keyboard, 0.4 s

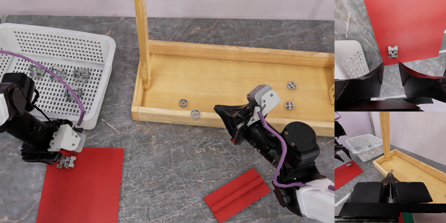R 117 681 373, -65 1 76, 76 0 65, 0. L -277 794 313, 41 91 -7, -17 0 -99, 45. Camera 841, 0 88 47, 100 0 0

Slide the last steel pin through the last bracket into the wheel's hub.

R> x1 L> d1
